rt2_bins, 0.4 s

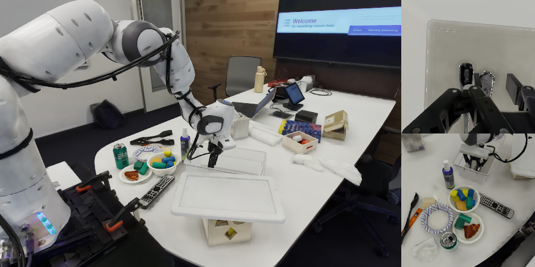R 640 -21 24, -8 15 -98, 87 49 1, 37. Camera 0 -570 635, 65 62 -44, 69 -73 -1

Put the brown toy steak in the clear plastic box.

0 128 128 128 128 128 128 151
